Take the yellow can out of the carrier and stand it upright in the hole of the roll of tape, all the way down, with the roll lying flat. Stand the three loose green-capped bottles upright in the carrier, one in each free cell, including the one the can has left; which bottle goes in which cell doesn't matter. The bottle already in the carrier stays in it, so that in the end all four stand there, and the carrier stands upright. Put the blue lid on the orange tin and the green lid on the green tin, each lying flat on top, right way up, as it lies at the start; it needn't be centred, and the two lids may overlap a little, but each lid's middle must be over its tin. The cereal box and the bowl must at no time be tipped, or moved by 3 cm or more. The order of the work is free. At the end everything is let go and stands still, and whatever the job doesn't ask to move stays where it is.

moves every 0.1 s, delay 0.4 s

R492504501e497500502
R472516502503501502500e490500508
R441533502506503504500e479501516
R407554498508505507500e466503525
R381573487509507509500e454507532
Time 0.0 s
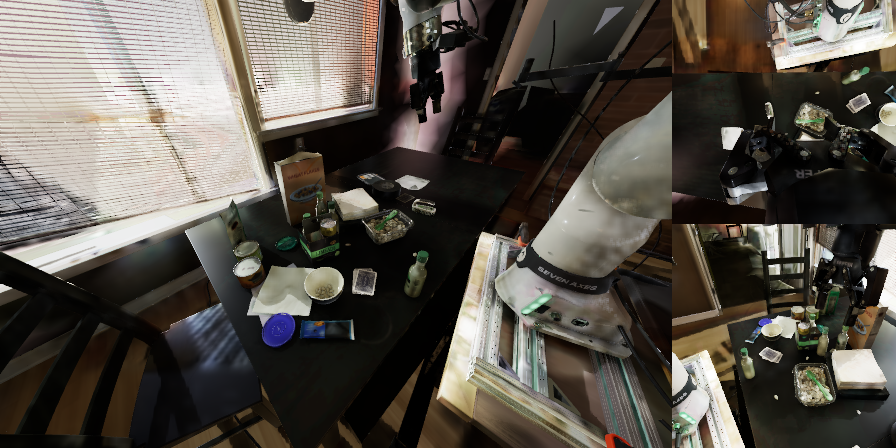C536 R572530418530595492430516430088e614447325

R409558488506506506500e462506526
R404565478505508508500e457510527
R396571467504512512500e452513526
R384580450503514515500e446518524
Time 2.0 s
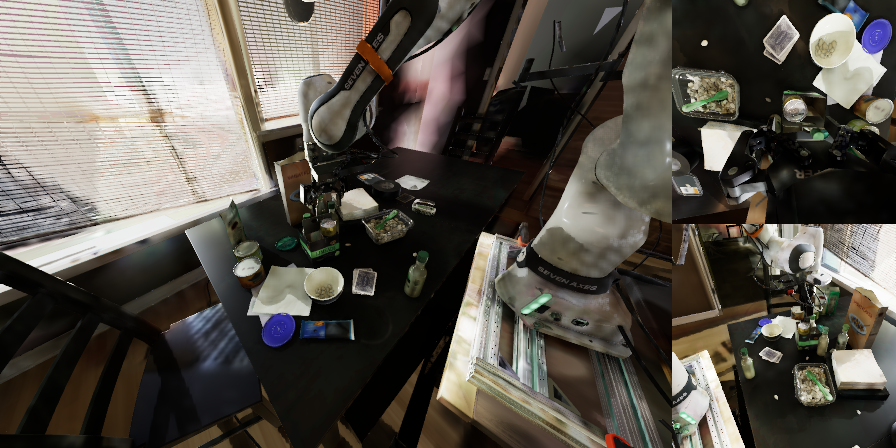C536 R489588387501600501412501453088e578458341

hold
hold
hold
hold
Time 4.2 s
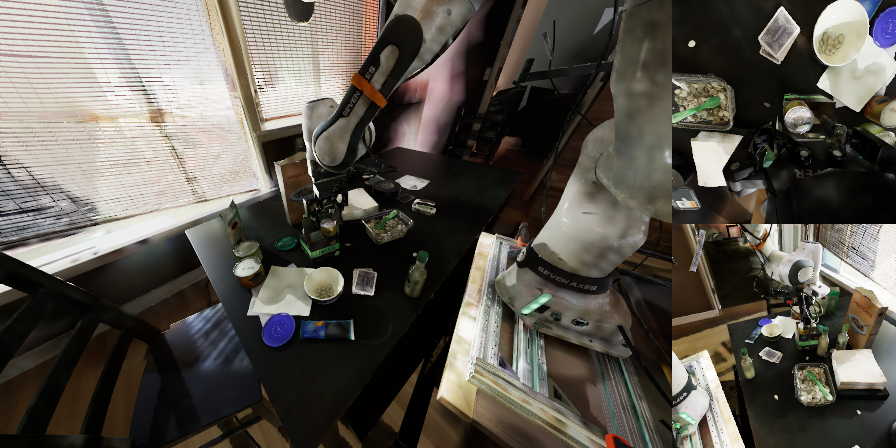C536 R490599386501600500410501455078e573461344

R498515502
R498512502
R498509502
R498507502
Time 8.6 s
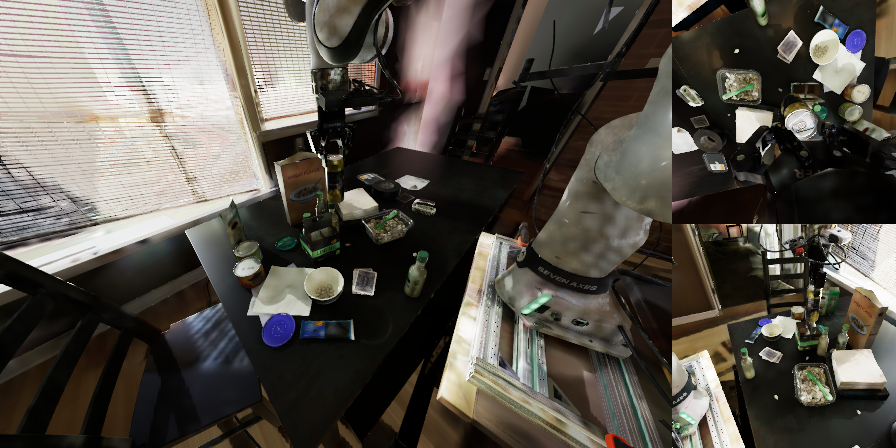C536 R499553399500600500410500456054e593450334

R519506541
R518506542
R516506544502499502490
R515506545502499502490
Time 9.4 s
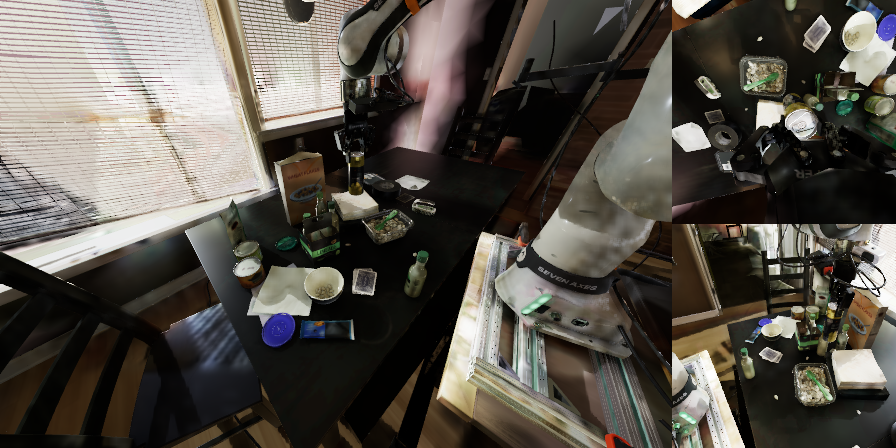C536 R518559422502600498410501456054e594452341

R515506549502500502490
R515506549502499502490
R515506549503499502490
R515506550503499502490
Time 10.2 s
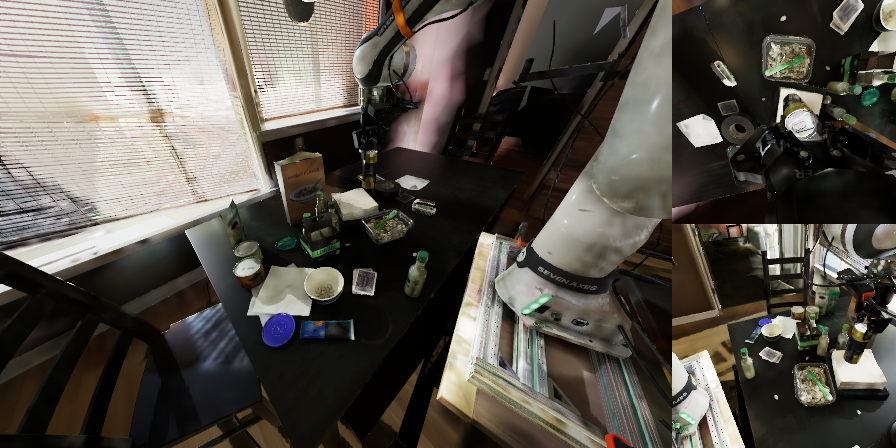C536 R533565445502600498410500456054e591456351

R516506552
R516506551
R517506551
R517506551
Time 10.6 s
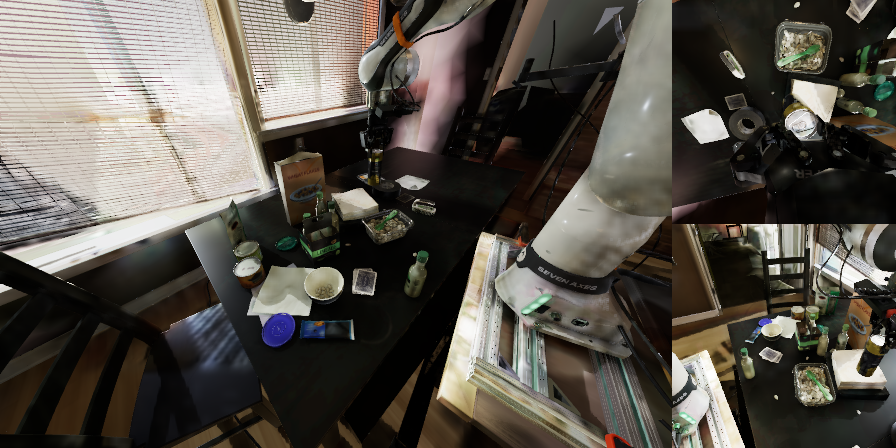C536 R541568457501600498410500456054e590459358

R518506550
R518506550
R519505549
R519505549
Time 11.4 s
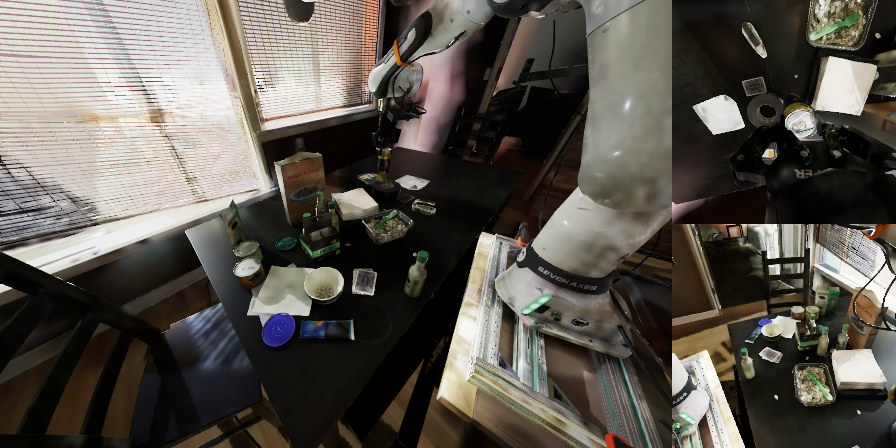C536 R557574484500600500410500456054e590472374

R515511545
R511515540
R507516533
R501510523
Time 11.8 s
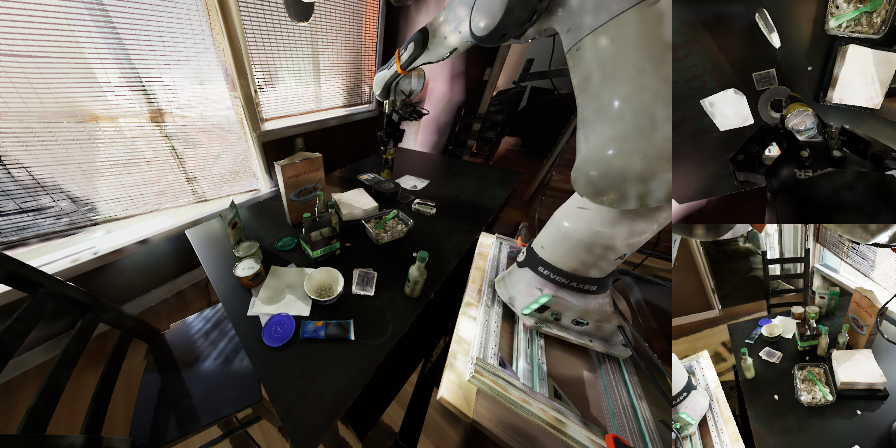C536 R565577496500600500410500456054e591480382

R497509517
R495507512
R495506510
R496506509
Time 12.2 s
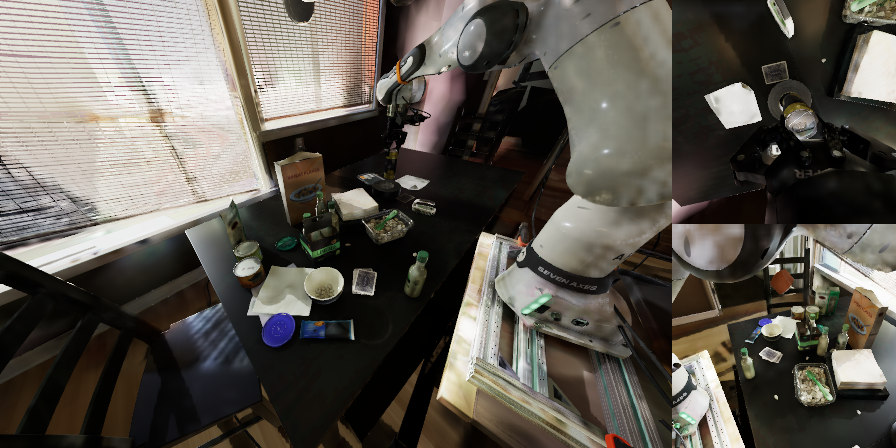C536 R569583503500600500410500456054e592488388

R496505509
R496505509
R496505509
R496504510
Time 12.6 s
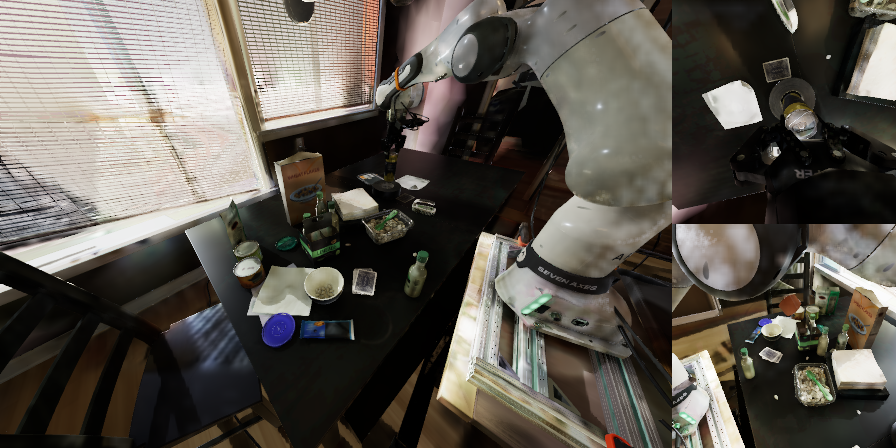C536 R569586504500600499410500456054e591491390

R496502510
R496500511
R495498511
R495496511
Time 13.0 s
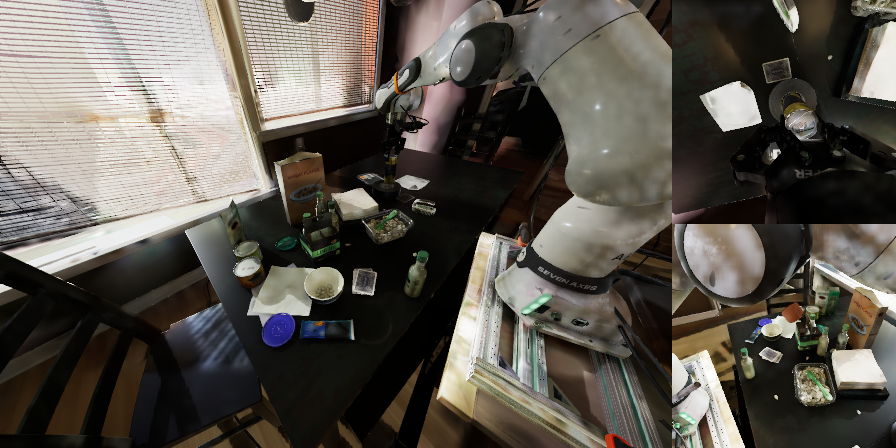C536 R570590504501600498410500456054e591493391

R494496510
R495496510
R495497509
R497499507
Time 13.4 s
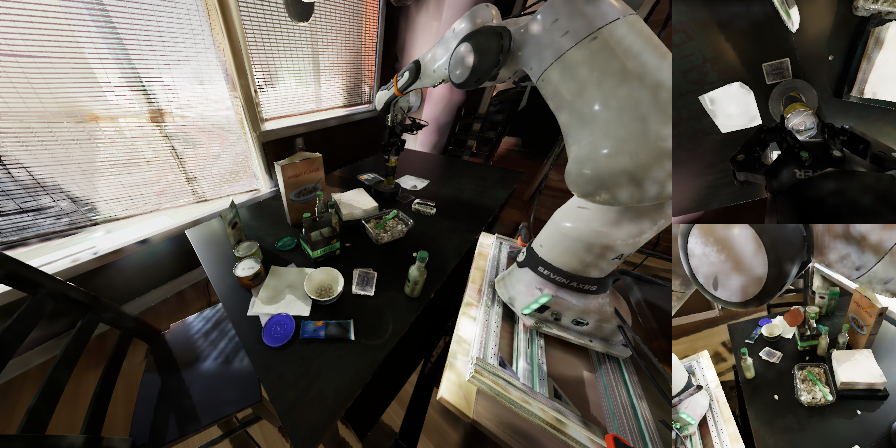C536 R570590504501600498410500456054e591493391

R498500504
hold
hold
hold
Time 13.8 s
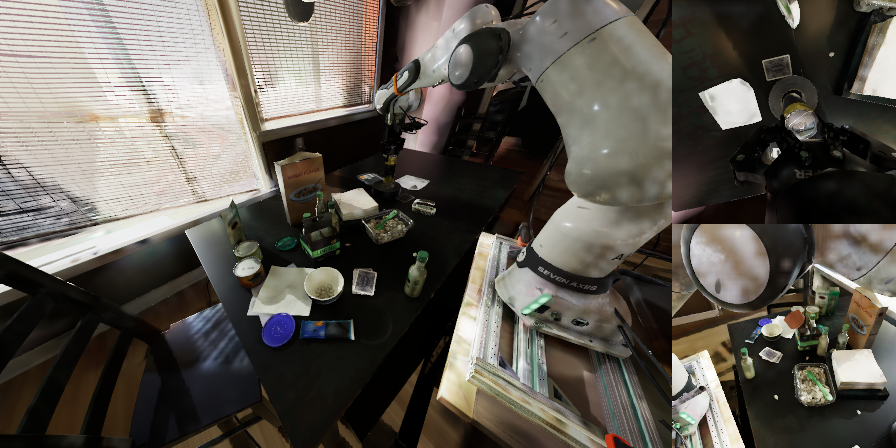C536 R569589506500600500411500455054e591494391

hold
hold
R498504498
R495509496
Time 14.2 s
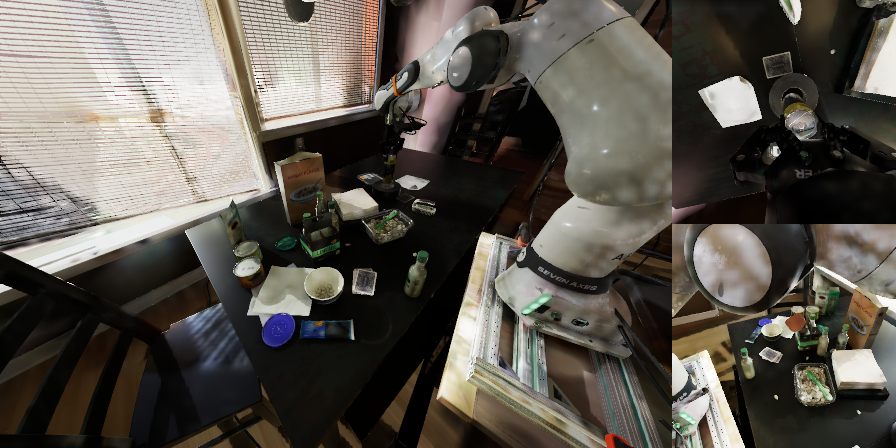C536 R568590507500600501411500455054e591495392

R495515496
R497520496
R499523496
R500524496
R501524495
R501522493
R502518492
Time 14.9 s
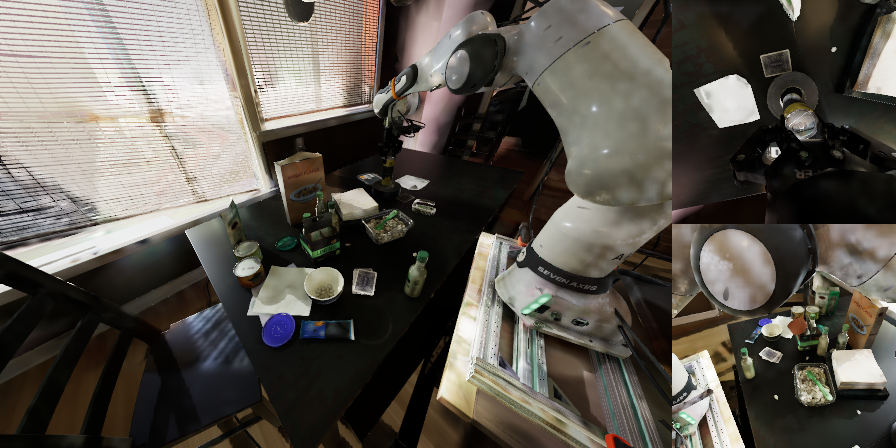C536 R567595507500600501411501454054e590497392

R502514493
R501511493
R501510494
R500509494
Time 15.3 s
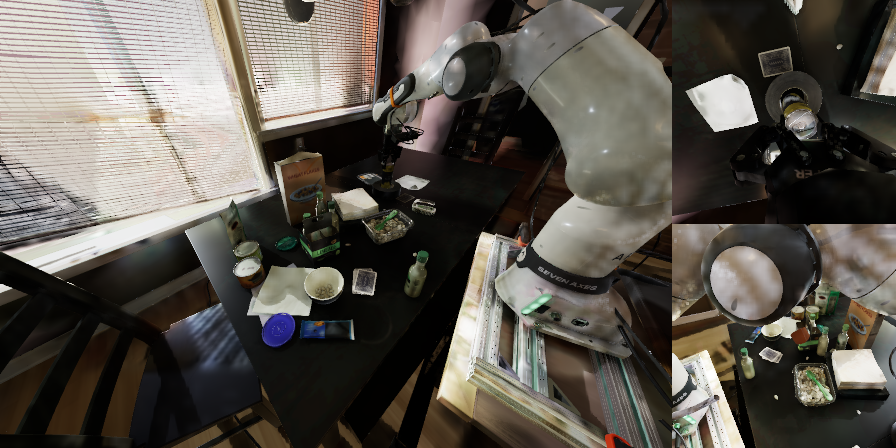C536 R567601506500600501411501454054e590499393

R501510495
R501510495
R501508495
R501505495
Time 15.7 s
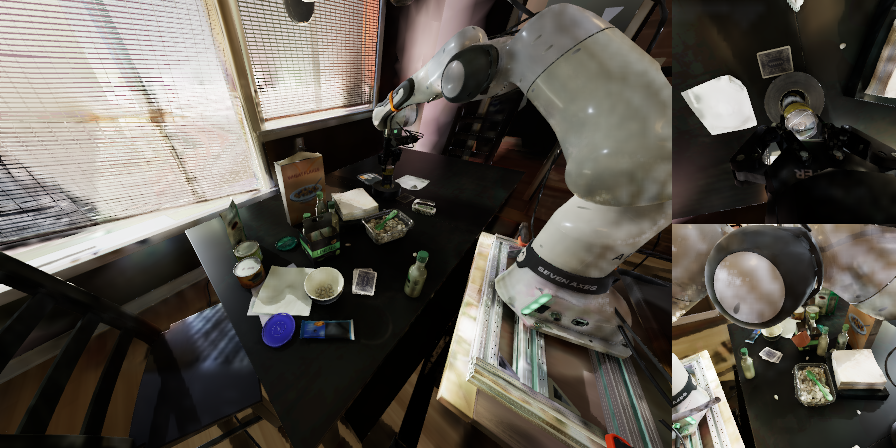C536 R567604506501600501411501454054e590500393

R501504495
R501504495
R501504495
R500504495
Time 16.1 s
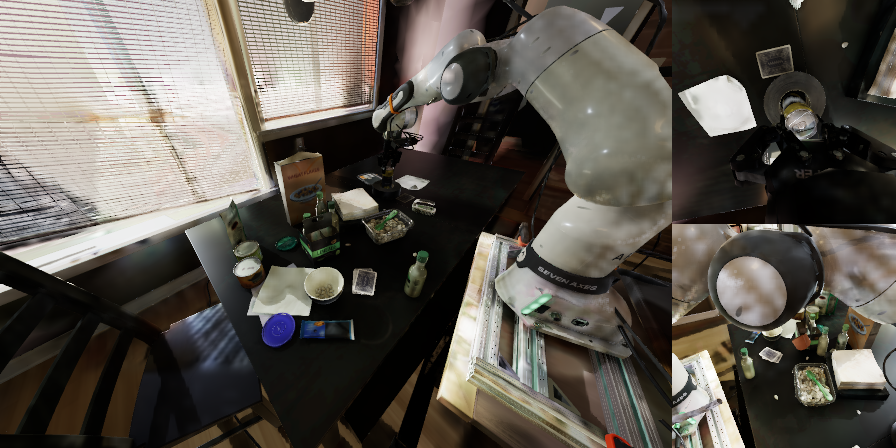C536 R567606506501600501411501454054e590501394

R501504495
R501504495
R501504495
R500504495
R500504495
R500504495499501500520
R500504495498501500520
R500504495498501500520
R500502498499500500513
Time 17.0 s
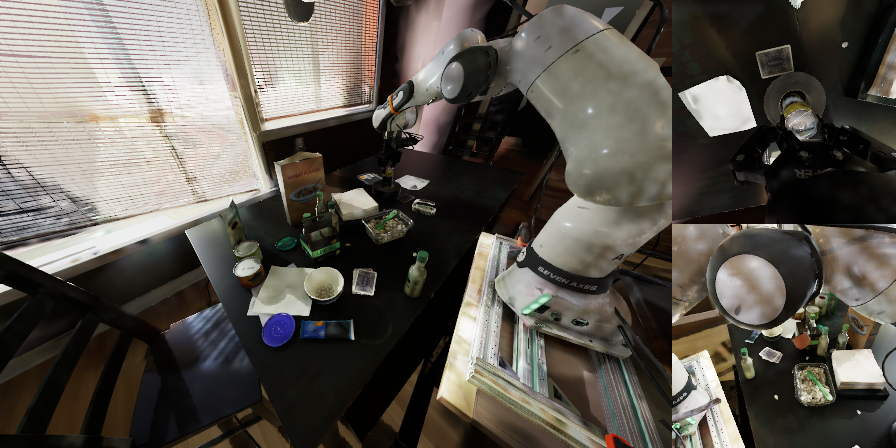C536 R567606506500600501411501455054e590500393

R500498501
R501496503
R501496503
R501496503
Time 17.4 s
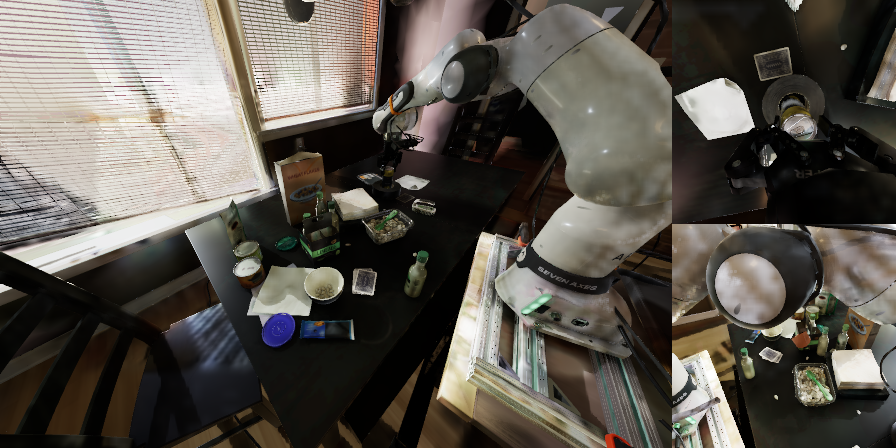C536 R567607504500600500411500455074e590500393

R501497503
R500497502
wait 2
R500485499
R500471498
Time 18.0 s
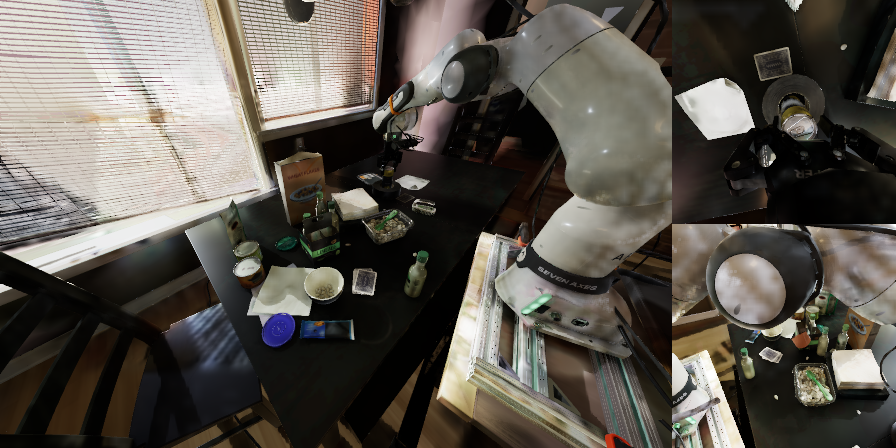C536 R567607505500600500411500455075e590500393

R495459493499501500500
R492453487498502500500
R483457478498504499476
R476464470498505499476
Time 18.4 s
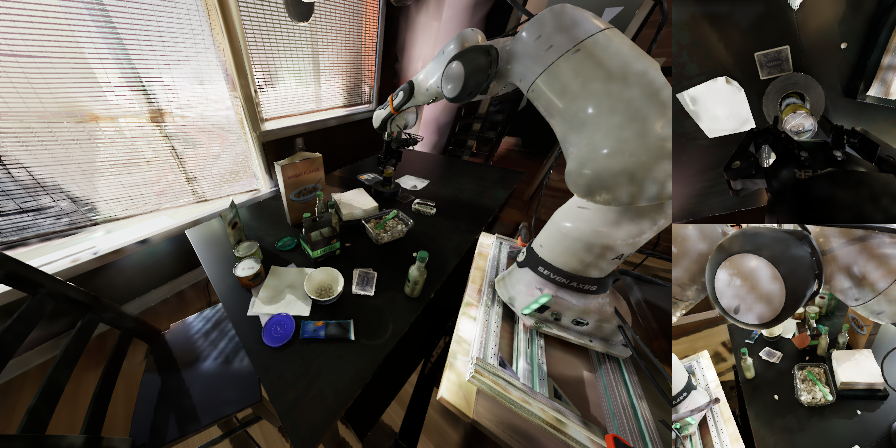C536 R567603506499600502411500455075e590498392

R470476462497505498479
R468484457497505497490
R469490455497505497500
R470493456498505497500
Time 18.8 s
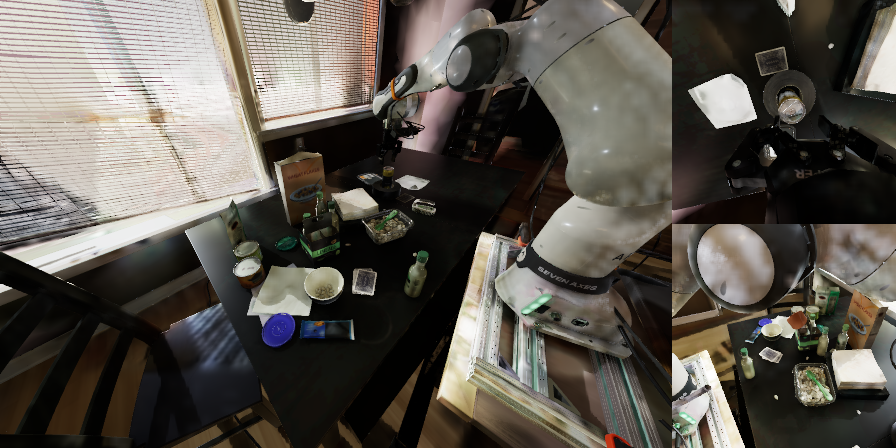C536 R563590505498600503410499457061e589493390

R472495457499505497500
R473495459500505497500
R473496461501505497500
R473496462501505497500
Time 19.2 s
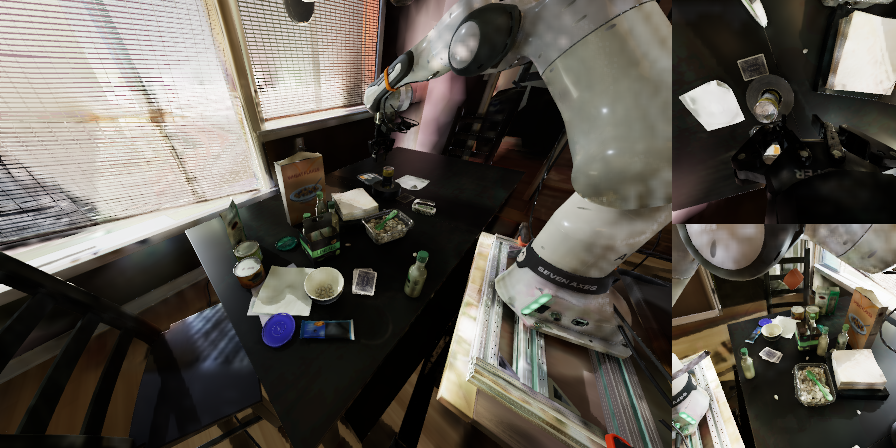C536 R548586494497600500408498461050e585485384

R473496463501505497500
R472496464502504497500
R472496464502504497500
R472496464502505497500
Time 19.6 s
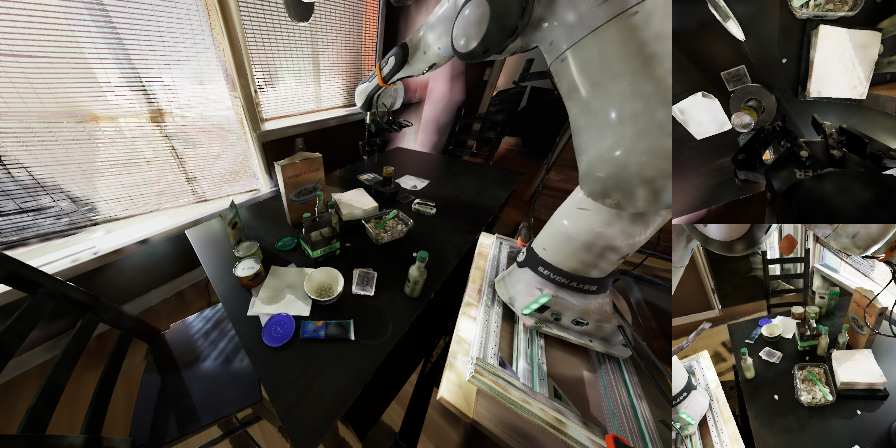C536 R538584485497600499406497465050e582481379

R471496464502505497500
R471496465502505498500
R471496465502505498500
R471496466502505498500
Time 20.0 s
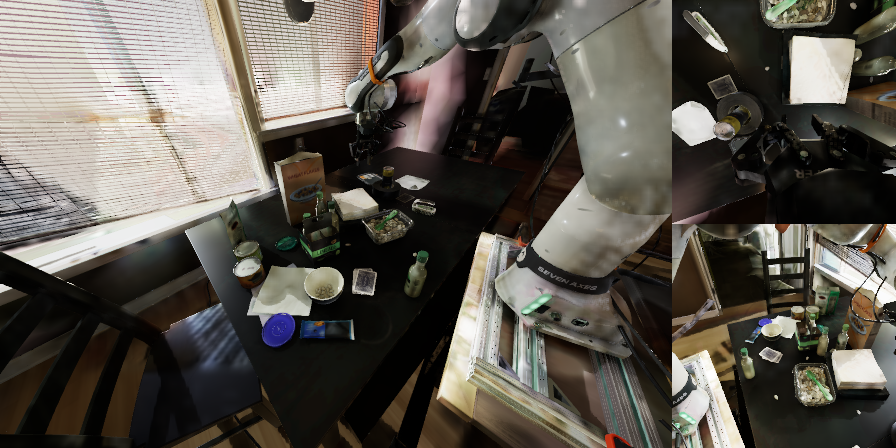C536 R526583474498600499405498469050e578477373

R472496466502504498500
R471497466502504498500
R471497467502505498500
R471497467502505498500
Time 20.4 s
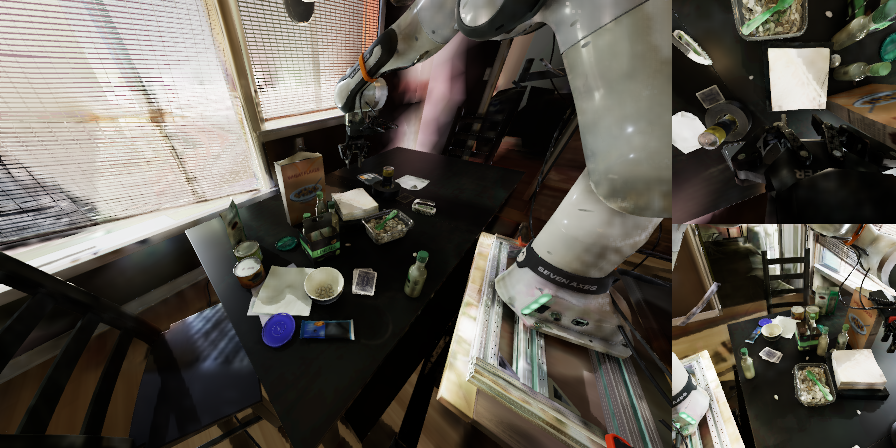C536 R516582465498600498404498473050e575475369

R471497467502505498500
R471497467502505497500
R471496468502504497500
R471497468502504497500
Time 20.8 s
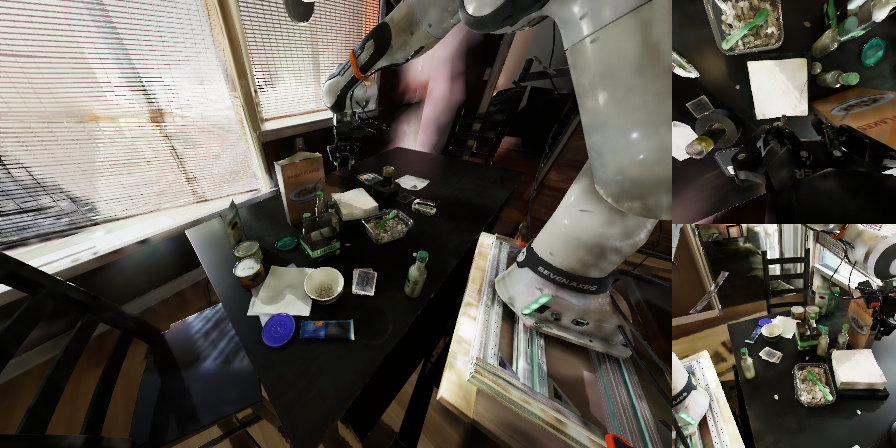C536 R504580456498600498403498477050e572474365

R471498468502505498500
R472502470502505498500
R474505474502504498500
R480506481502503497500
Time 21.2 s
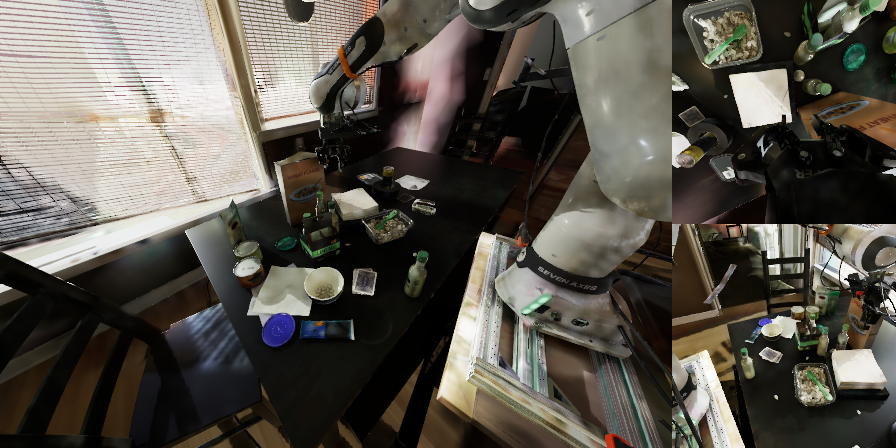C536 R493579446498600499402498481050e569473362

R486512489502503497500
R491517495502503498500
R493521498502503498500
R493521500503502498500
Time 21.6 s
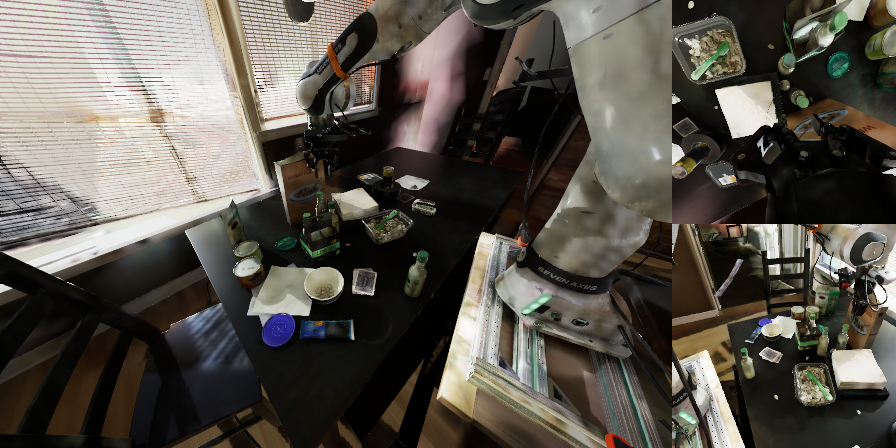C536 R483579435498600498401498485050e566474359

R493519500503502498500
R493515500503501498500
R495514501503501499500
R496513503
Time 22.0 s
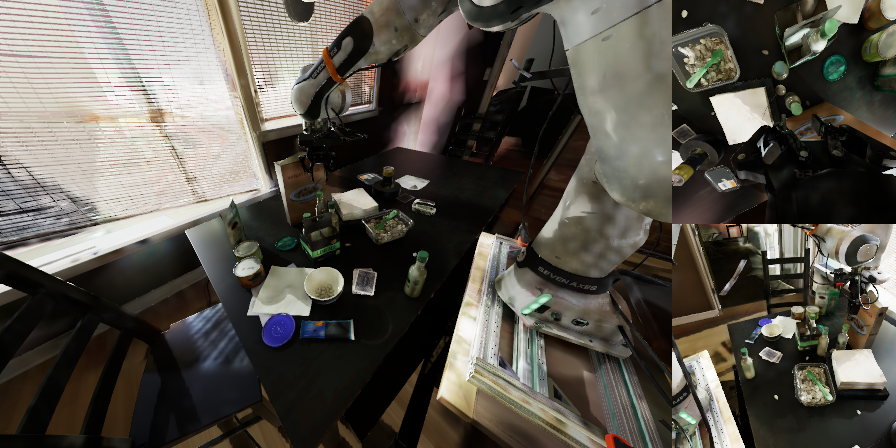C536 R481583434499600498401499487050e565475358

R497514504
R498514503
R499512503
R499509503
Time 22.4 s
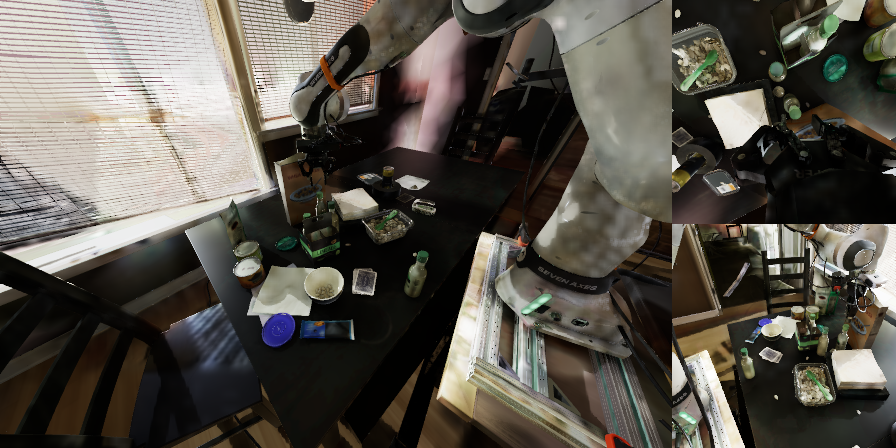C536 R480586433499600498401499488050e563476358

R499507502
R499506502
R499506502
R499506502
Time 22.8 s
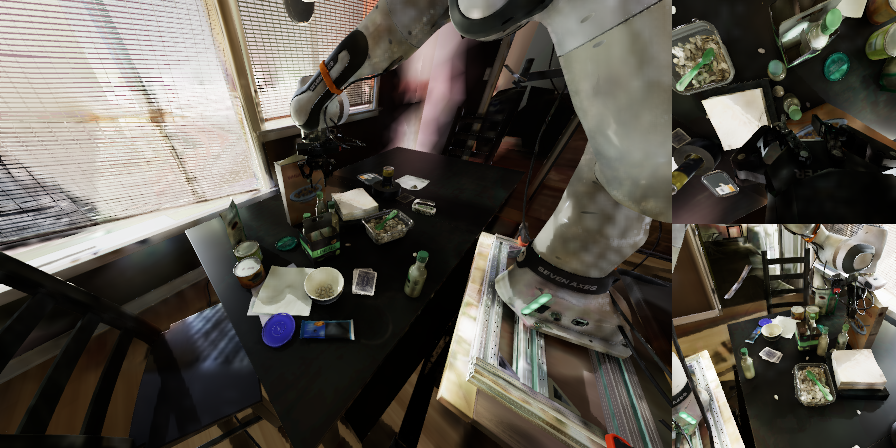C536 R480588433499600499401499488050e563477359

R499505502
R499504501
R499502501
R500500501
hold
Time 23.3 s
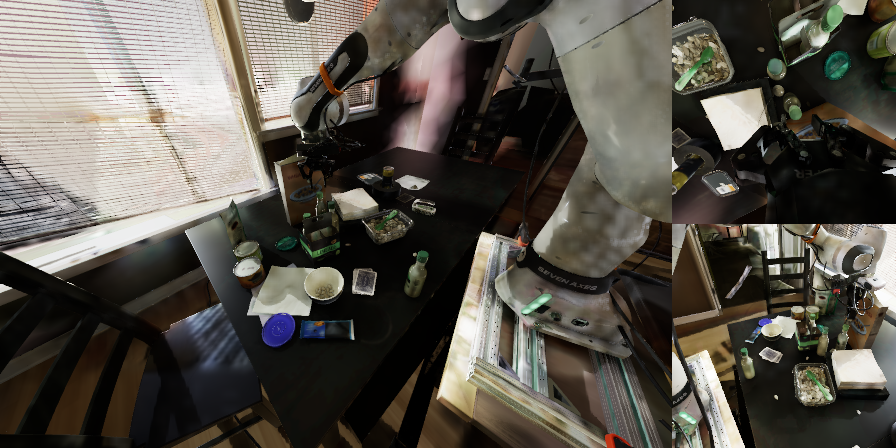C536 R480589433499600500401499488050e562477359

hold
hold
hold
hold
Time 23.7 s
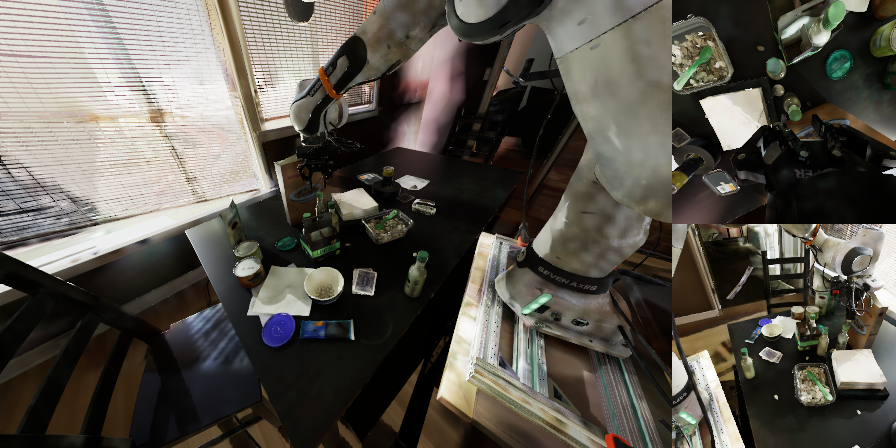C536 R480589434500600501401500488050e562478359

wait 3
R501508500
R502515500
R502517500
R502519501
R501518500
R501516500
R501514500
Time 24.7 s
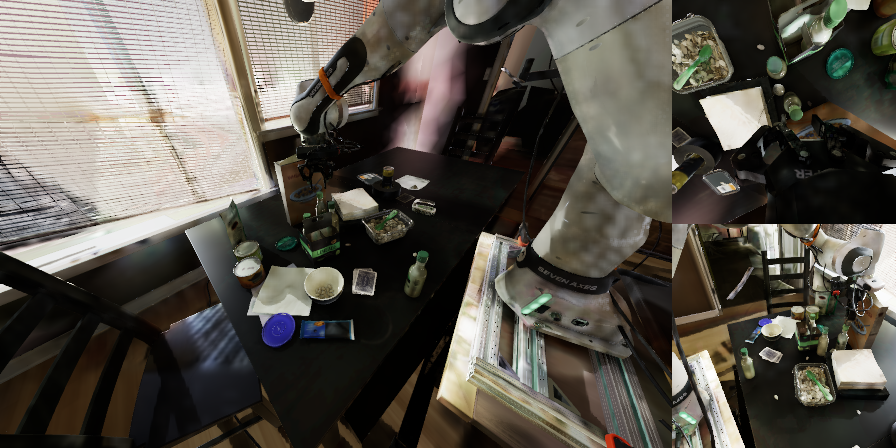C536 R480592434500600501401500489050e561479359

R501512500
R500512499
R500512499
R500511499
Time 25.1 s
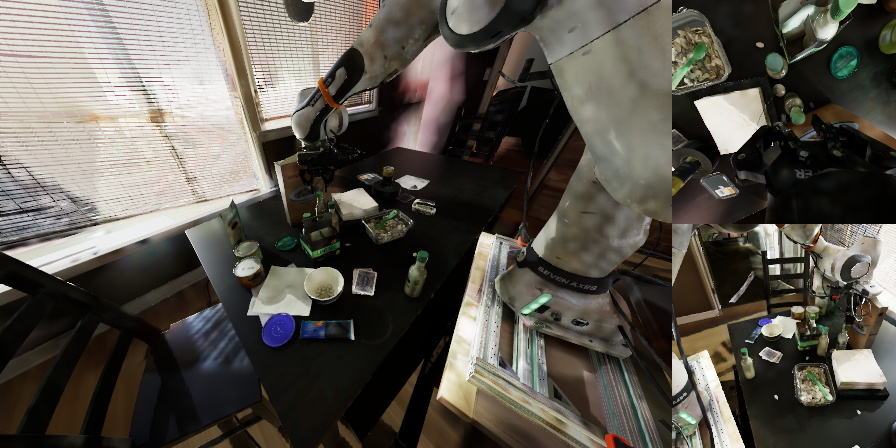C536 R480596434501600501401501489050e560480360

R500509499
R500506499
R500504499
R500502499
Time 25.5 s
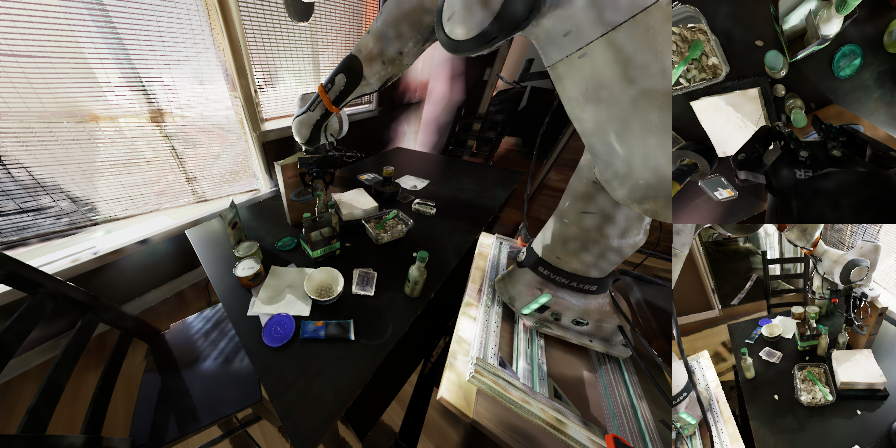C536 R480599434501600501401501489050e560481360

R500502499
R500502498
R500502498
R501502498
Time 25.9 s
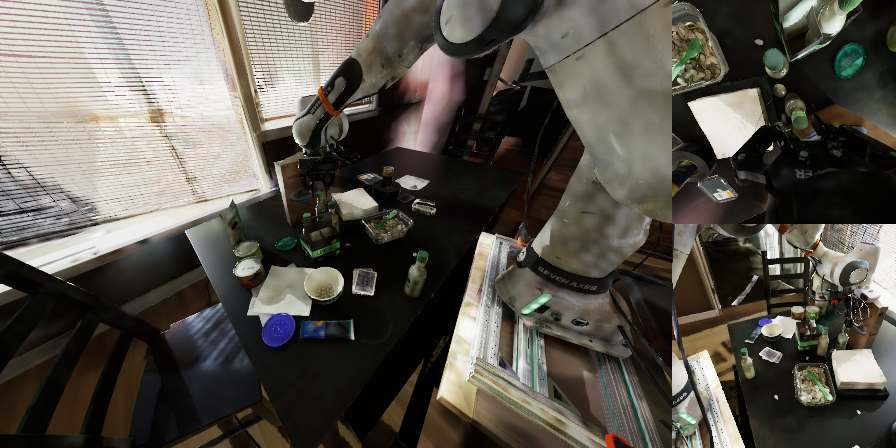C536 R480599434501600501401501489050e559482361

R500501498
hold
R499499498
R499499498
hold
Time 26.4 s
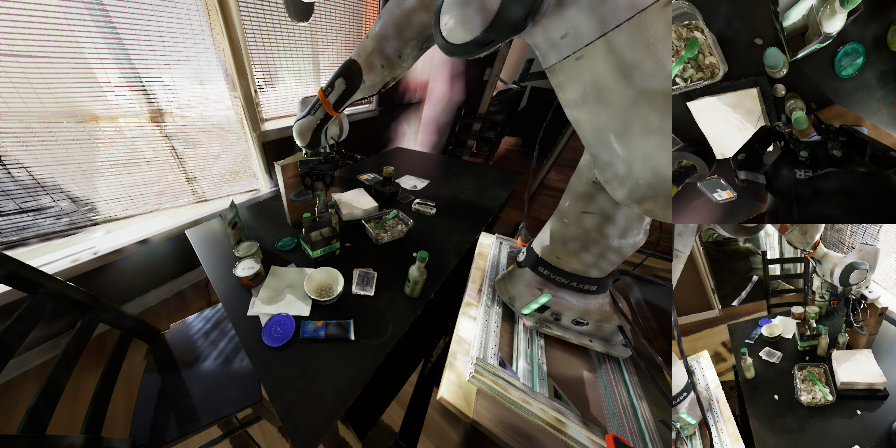C536 R480600434501600502401501489050e559482361

hold
hold
hold
R501499500499500500460
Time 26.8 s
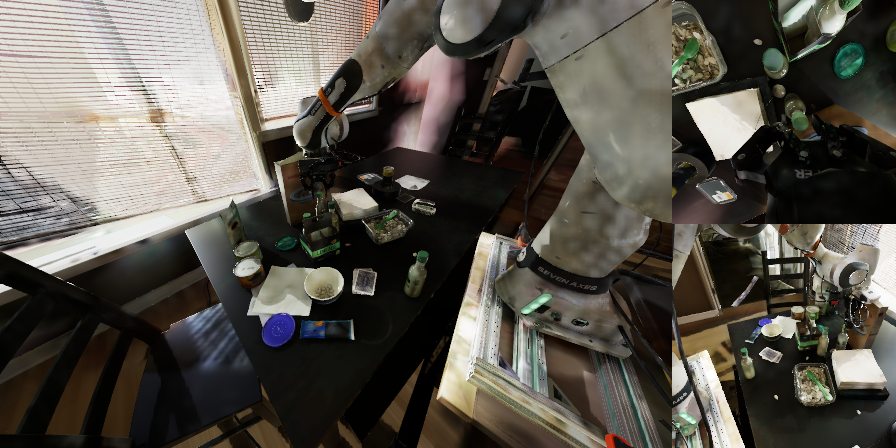C536 R480600434500600501401500489050e559482361

R501499500500500500460
R501499500500500499460
R501499499500500499464
R500499499500500499474
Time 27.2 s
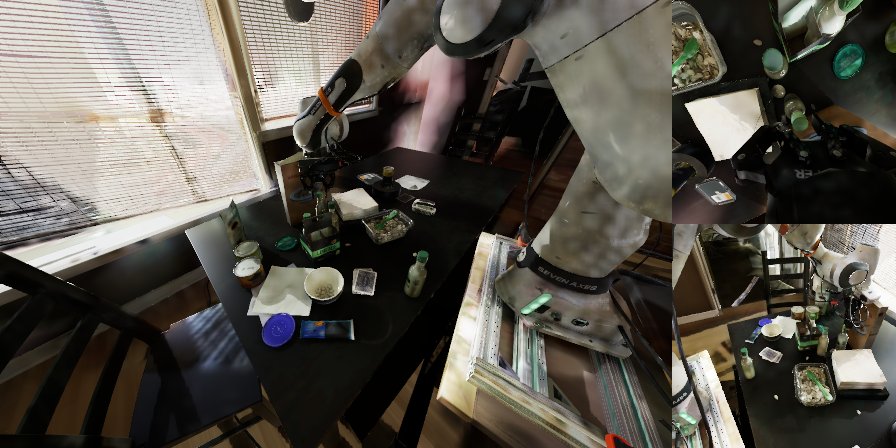C536 R480600434500600501401500488047e559482361

R500499499500500499474
R500499499500500499474
hold
hold
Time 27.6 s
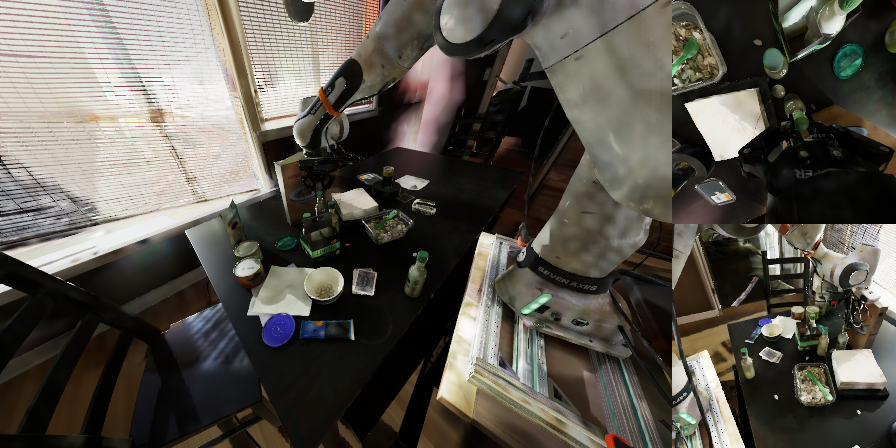C536 R480600434500600500401500488027e560482361

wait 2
R501484500
R501469500
R498455499
R496446499
R494444496501497500490
R492447493501495499490
R493451488501493499490
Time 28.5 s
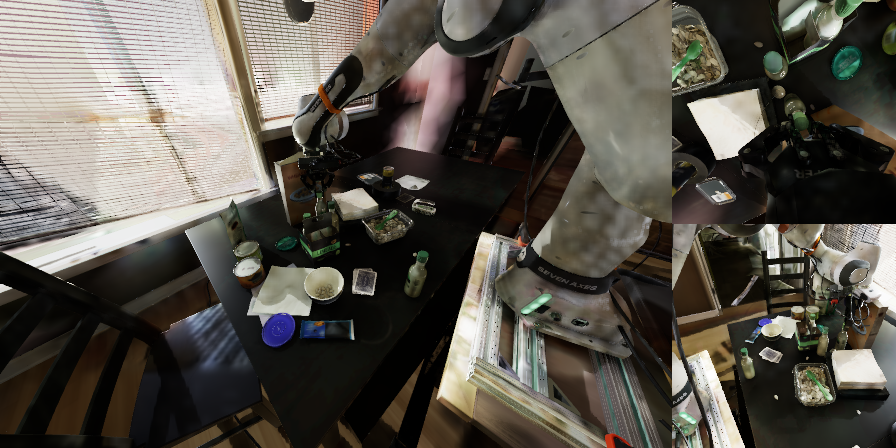C536 R480596433500600500401500488027e561480360

R492454485501491499490
R495457479501490499490
R499459475501490499490
R505465469501489499490
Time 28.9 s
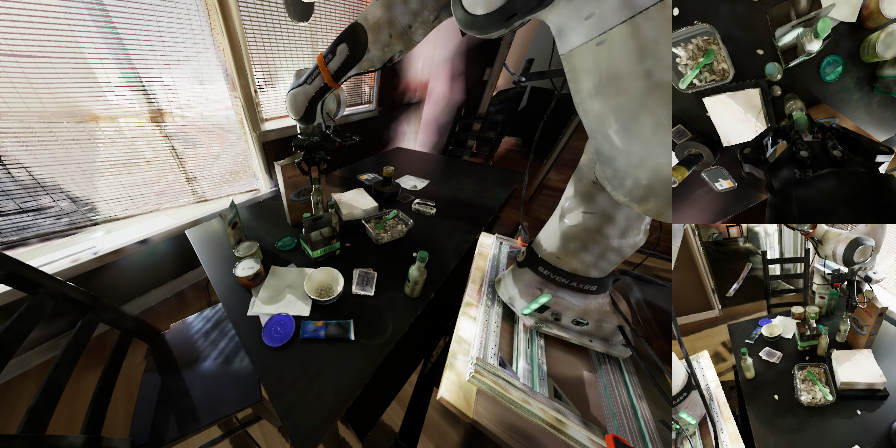C536 R476578430499600499401499484027e564474356

R511472464501489499490
R518481458501489499490
R522488455501490499490
R524496457501490499490
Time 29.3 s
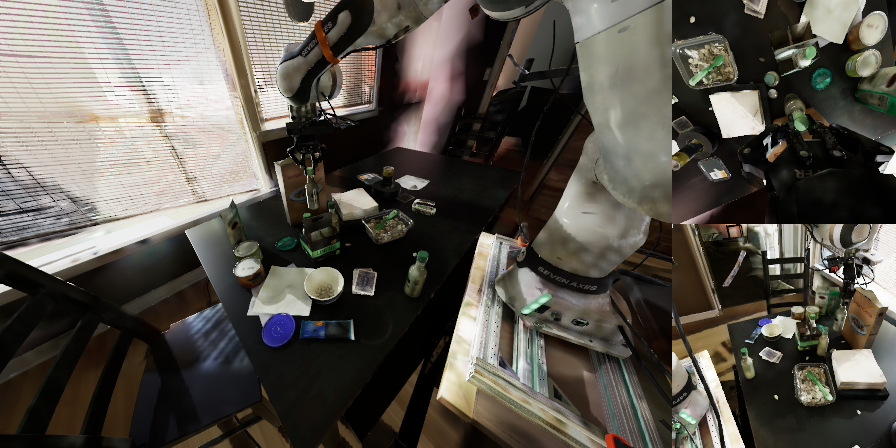C536 R473568423499600499403499475027e566470353

R522500463502491500490
R518503471503492502490
R514507481503494502490
R511510488503495502490
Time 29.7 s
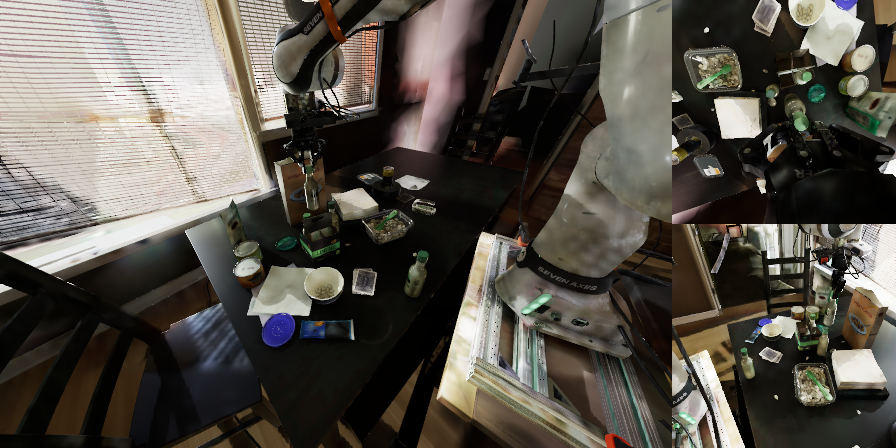C536 R477564408502600498406501465027e572463346

R507510494503495502490
R505510498503496503490
R503508500503496503490
R502506500503497503490
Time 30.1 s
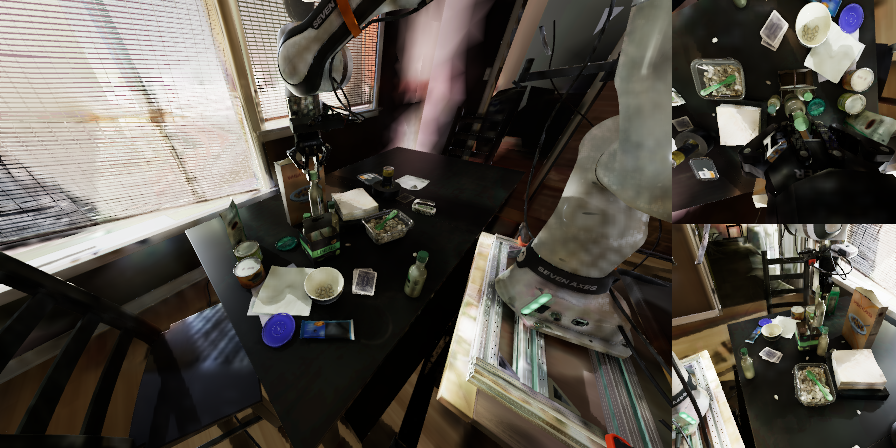C536 R481566401502600498408501460027e575460343

R502504499503497502490
R501502500502497502490
R501502500502498502490
R501502501502499502490
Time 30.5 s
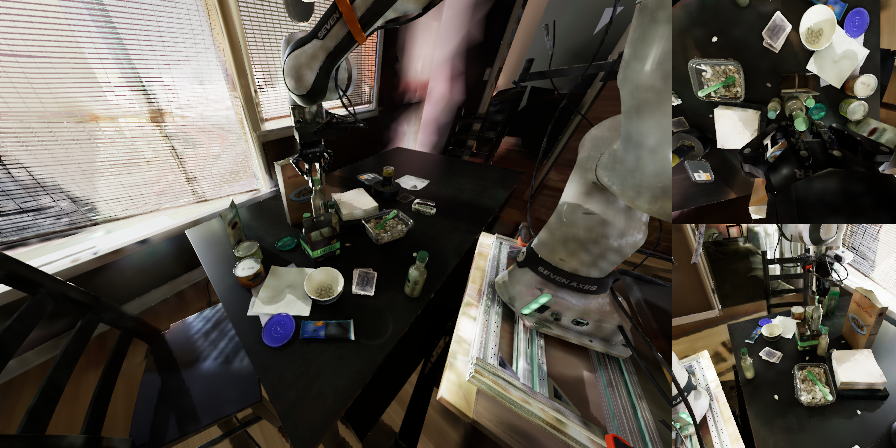C536 R482570399502600498410501457027e575459342

R500501502502499502490
R500500502502499502490
R500499502502499502490
R500499502502499502490
